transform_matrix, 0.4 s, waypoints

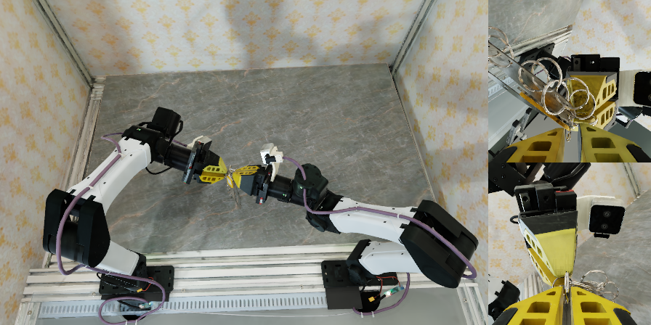R 206 17 225, 36 93 -3, 78 -32 -54, 3. L 214 57 225, -25 -92 -31, 41 -39 83, 8. Camera -170 -3 975, 48 0 -88, -3 -100 -2
right matrix: 0.515 0.778 0.360 0.206 -0.176 -0.316 0.932 0.017 0.839 -0.543 -0.026 0.225; gripper: 0.003
left matrix: 0.878 0.410 -0.246 0.214 -0.077 -0.386 -0.919 0.057 -0.472 0.827 -0.307 0.225; gripper: 0.008

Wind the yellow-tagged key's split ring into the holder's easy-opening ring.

right matrix: 0.511 0.782 0.356 0.205 -0.176 -0.311 0.934 0.017 0.841 -0.540 -0.021 0.225; gripper: 0.000
left matrix: 0.879 0.408 -0.245 0.215 -0.074 -0.391 -0.917 0.057 -0.470 0.825 -0.314 0.224
